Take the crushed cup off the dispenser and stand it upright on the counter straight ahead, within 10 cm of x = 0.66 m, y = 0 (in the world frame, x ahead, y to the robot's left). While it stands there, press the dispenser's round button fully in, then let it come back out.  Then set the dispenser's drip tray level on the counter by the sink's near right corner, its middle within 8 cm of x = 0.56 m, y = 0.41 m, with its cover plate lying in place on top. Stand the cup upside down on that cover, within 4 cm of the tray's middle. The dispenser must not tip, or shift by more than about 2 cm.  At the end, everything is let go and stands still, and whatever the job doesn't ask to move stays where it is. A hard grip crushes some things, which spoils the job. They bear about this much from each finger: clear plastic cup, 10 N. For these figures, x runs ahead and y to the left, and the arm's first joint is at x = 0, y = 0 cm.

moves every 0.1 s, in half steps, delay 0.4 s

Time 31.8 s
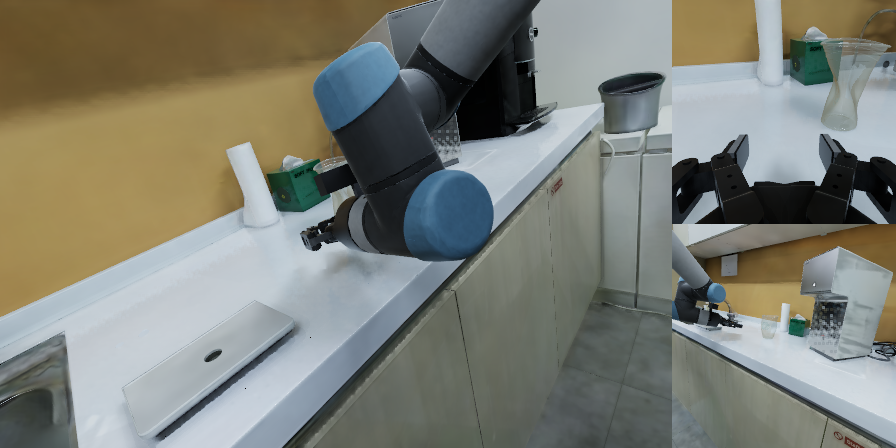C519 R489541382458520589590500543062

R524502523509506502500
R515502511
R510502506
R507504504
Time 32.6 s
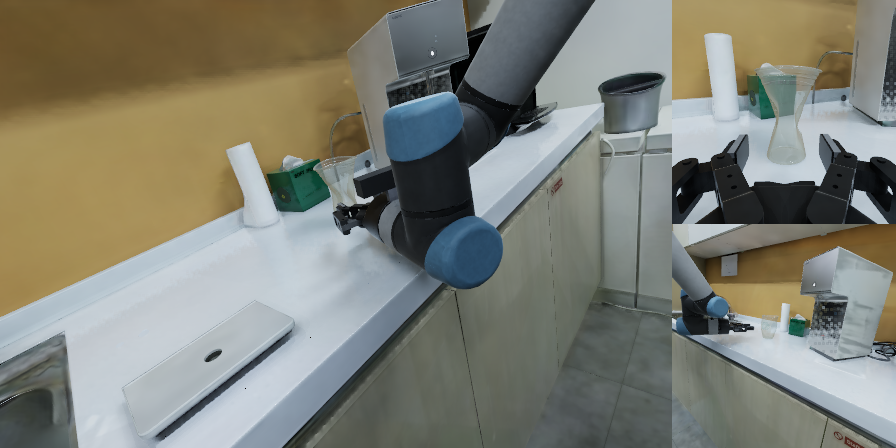C519 R501540396469500595595500531062

hold
hold
R492500518
R487502540500502500500
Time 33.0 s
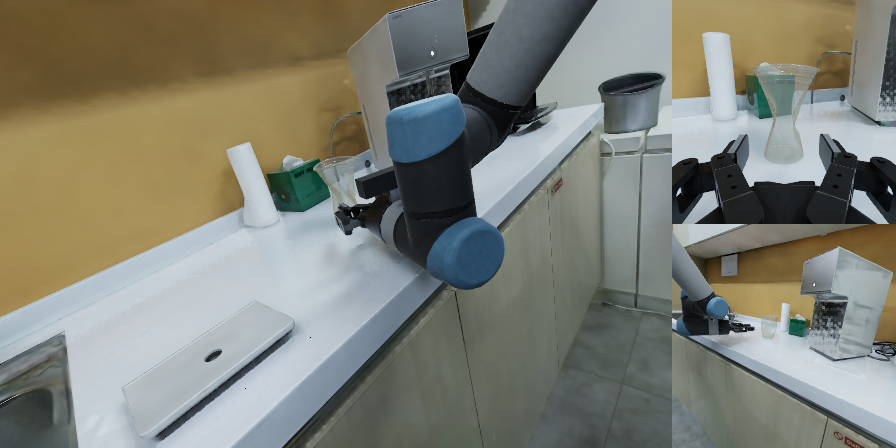C519 R502540397469500595595500531062

R477504569
R472506591
R467504604
R466502611500502500500
R467500606
R468500602
R473498586
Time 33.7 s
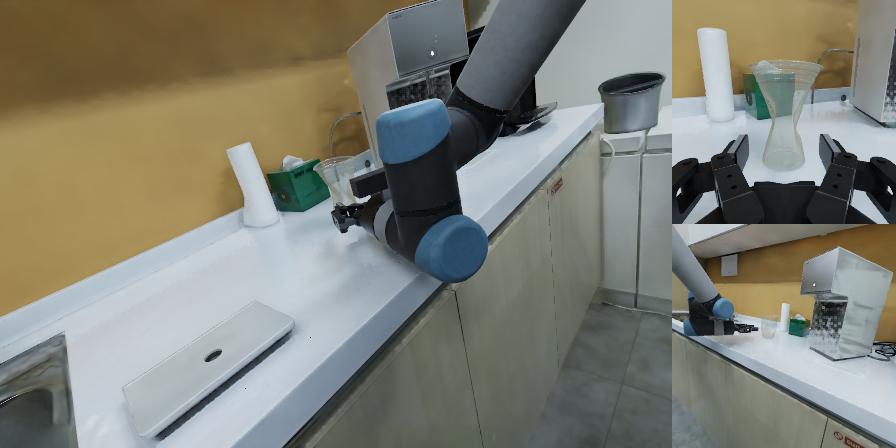C519 R500541403469500595595500531062

R478498573
R485498551
R489498533
R494498518
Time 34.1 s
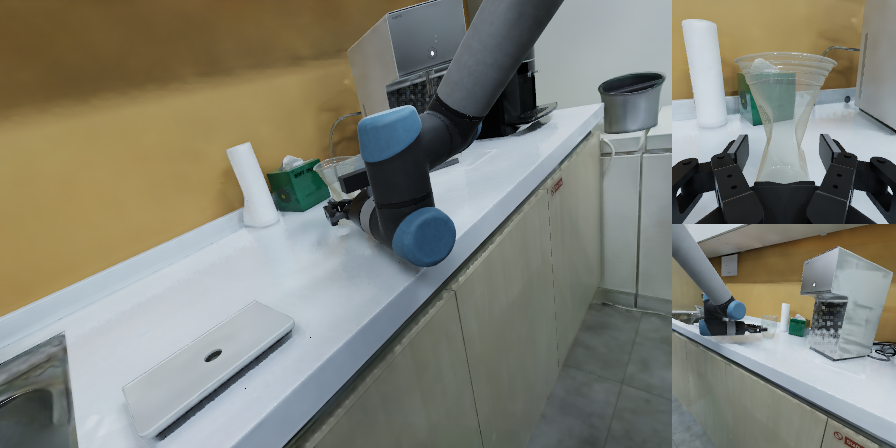C519 R496542416470500595595499530062

R496498509
R497498505
R499498504
R499498502
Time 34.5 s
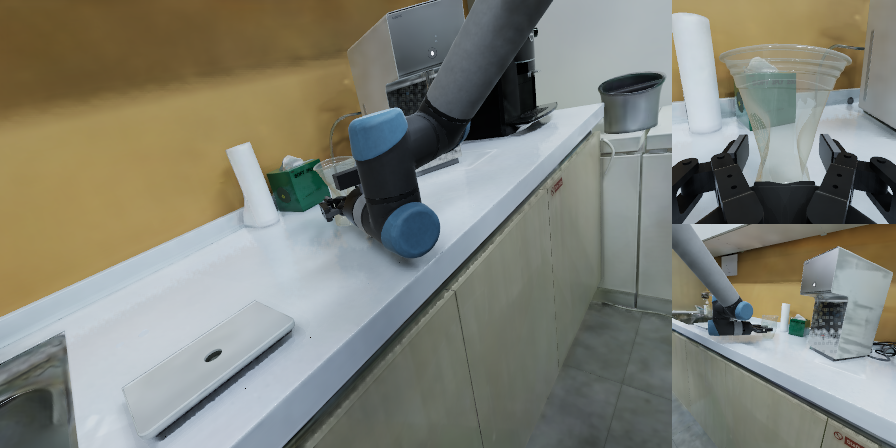C519 R494542423470500595595499530062

hold
hold
hold
hold
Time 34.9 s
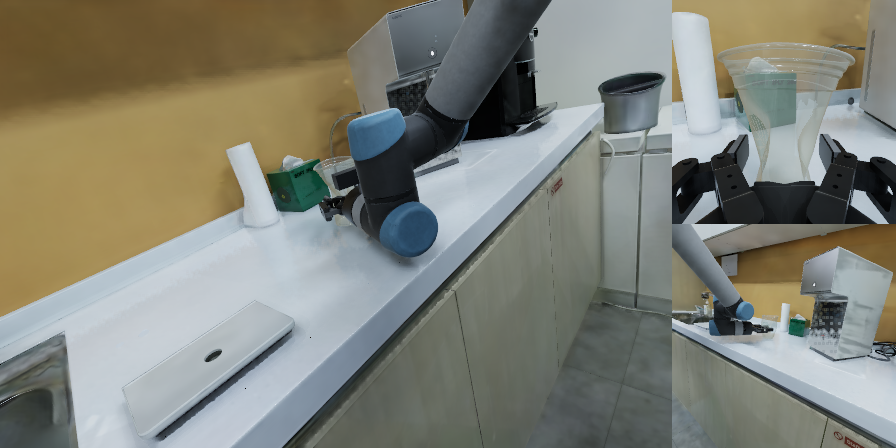C519 R493542424470500595595499530062

R500500500500500500475
R500500500500500500475
R500500500500500500475
hold
R500500500500500500483
hold
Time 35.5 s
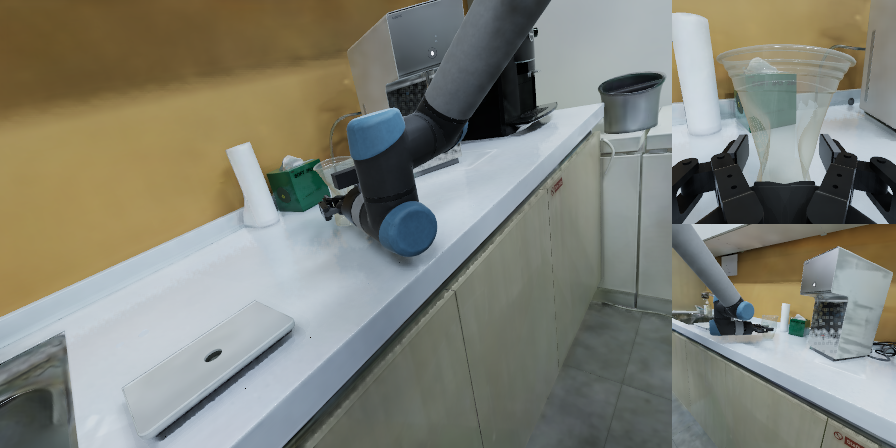C519 R493542424470500595595500530062

hold
hold
hold
hold
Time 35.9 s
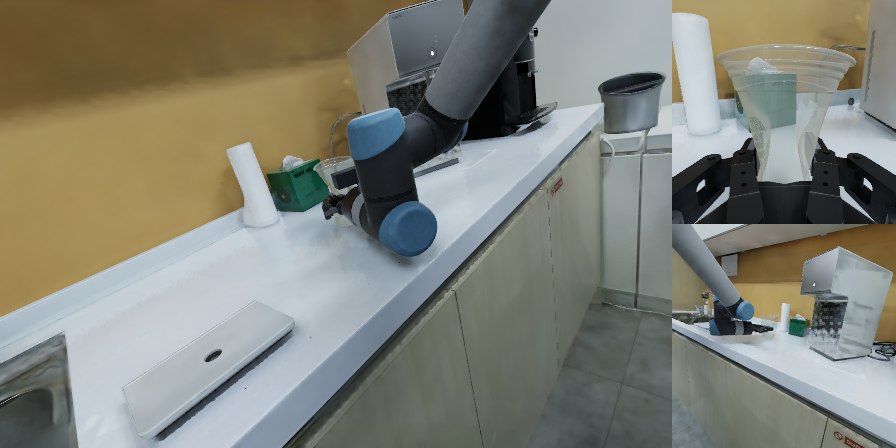C519 R493542424470500595595500530038

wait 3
R500488500
R500474500
R500462500
R500450500
R500458500
R500466500
R500476500
R500484500
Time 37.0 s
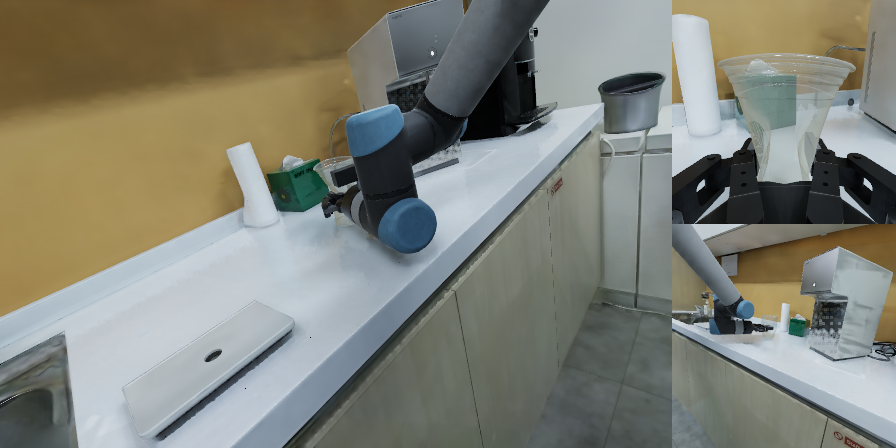C519 R493540424470501595595499530038

R500488500
R500490500
R500490500
R500492500
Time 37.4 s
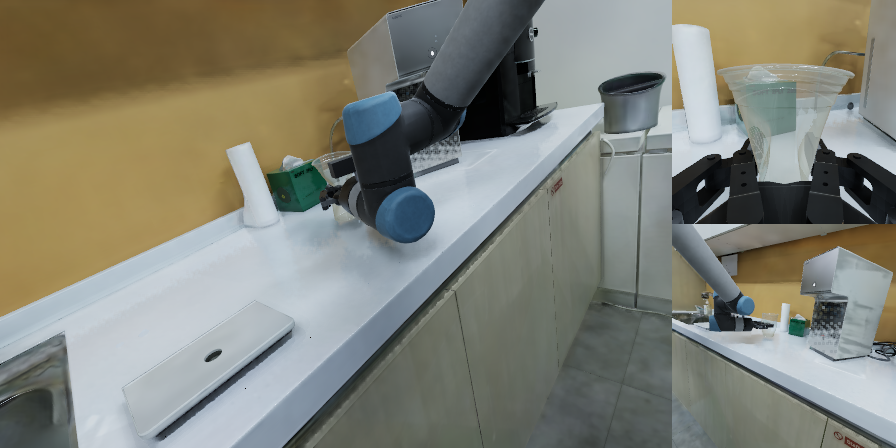C519 R493537424470501595595499530038

R500496500
hold
hold
hold
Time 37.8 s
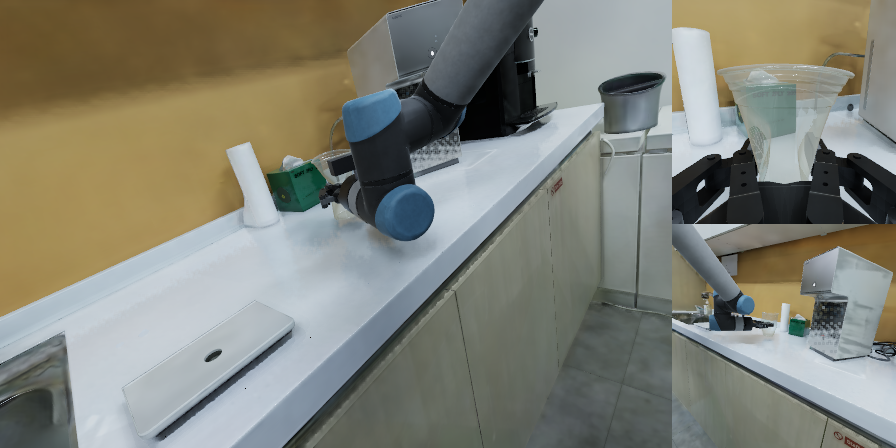C519 R493536424470500595595499530038

hold
R492496483505496486500
R484490467512492473500
R471480437523486447500
R458472409532478427500
R450466391539474413500
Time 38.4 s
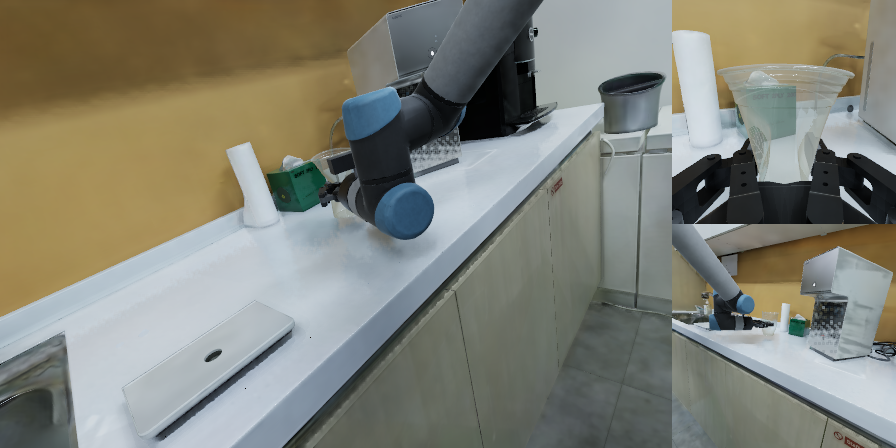C519 R493535424470500595595499530038

R443464382545472403500
R440466374550470400500
R438468369556470398500
R437470363562470395500
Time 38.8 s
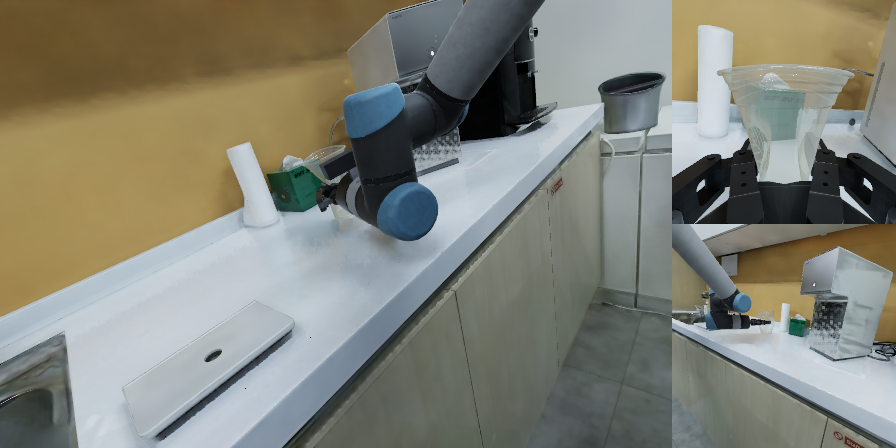C519 R490533418465499594592480534038

R436474357568470394500
R433478353573468392500
R432480350578468393500
R432484352581468397500
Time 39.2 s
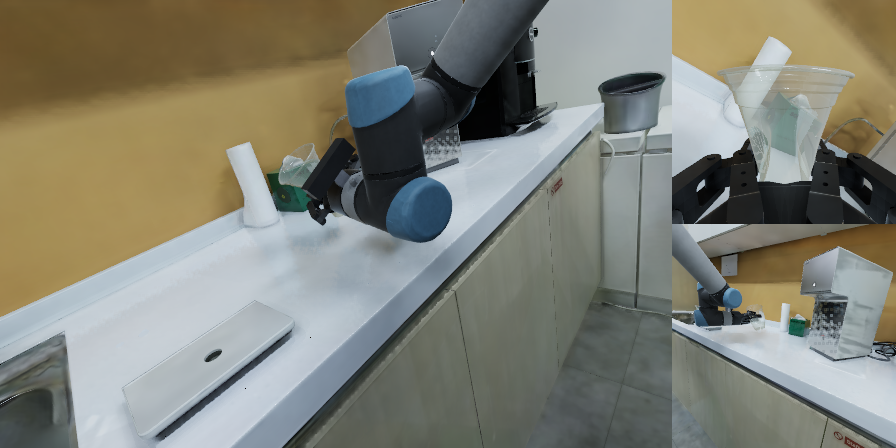C519 R484528404453497588571438535038

R433488353584468402500
R435490355587470406500
R436492357588470412500
R438494356593470415500
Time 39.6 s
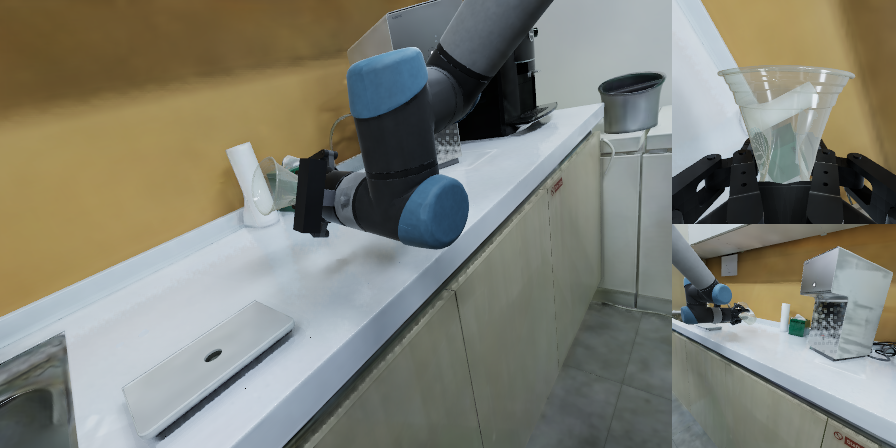C519 R476525387441496581532407518038

R437496355596472418500
R437498355601472421500
R435500353603472422500
R435502353606470426500
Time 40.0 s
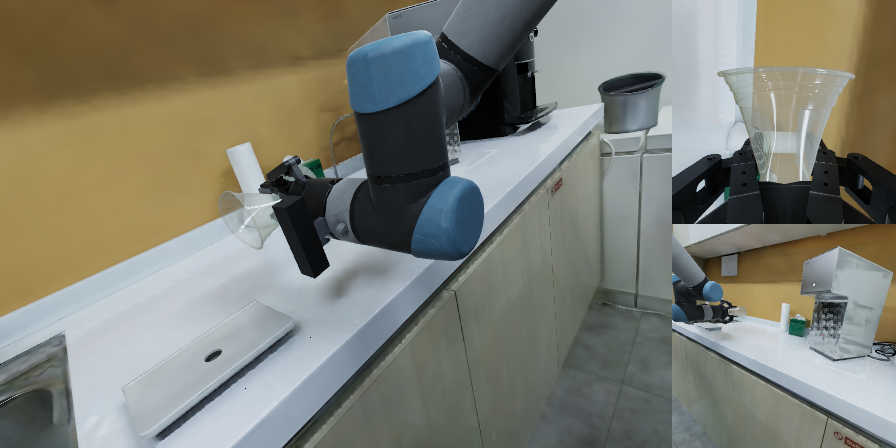C519 R468523371429495571492401485038

R435502355607470430500
R438504356605468432500
R438504358606470434500
R446506375591472442500
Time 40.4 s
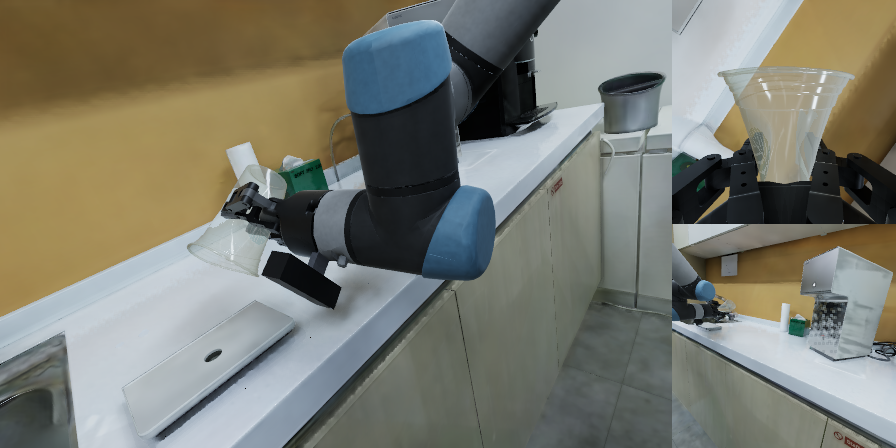C519 R460523354420494559465423446038

R452508392580476448500
R466508424555482464500
R478508450536488477500
R487508470520494487500
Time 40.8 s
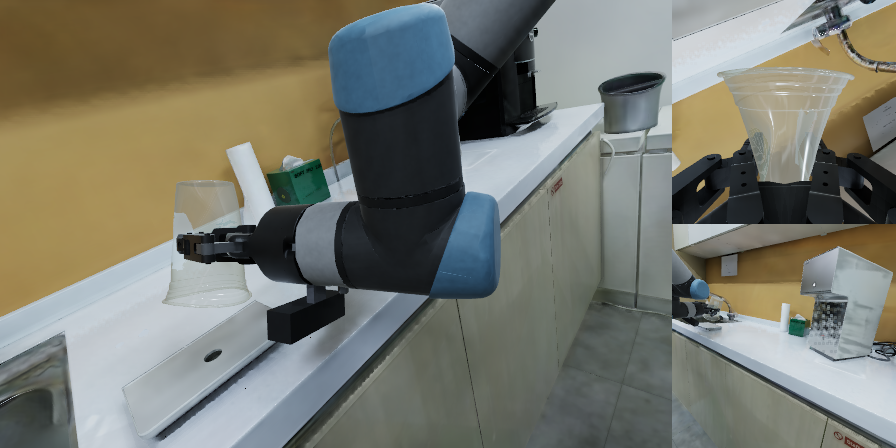C519 R452522337412495546458466416038

R494508483509496494500
R495508489
R498508492
R499508494
